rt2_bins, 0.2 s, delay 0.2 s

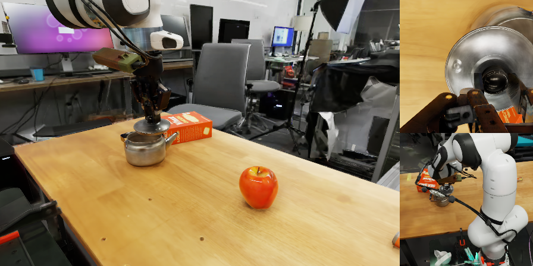R 491 189 140, 9 5 -99, -5 100 5, 25. Camera 140 -332 338, 66 66 -36, 71 -71 2

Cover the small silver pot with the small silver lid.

0 130 136 127 128 128 128 255
